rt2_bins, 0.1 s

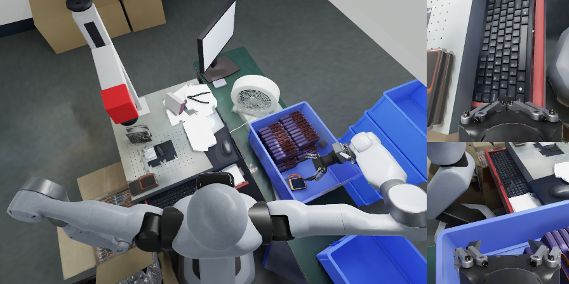R 245 -409 190, -6 66 -75, 100 9 0, 85. L 139 332 -14, 48 -18 -86, -82 -44 -37, 0. Camera -107 8 1214, 46 -2 -89, -6 -100 -1

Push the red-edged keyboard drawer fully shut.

0 128 128 128 128 128 128 11 116 124 128 126 128 128 255
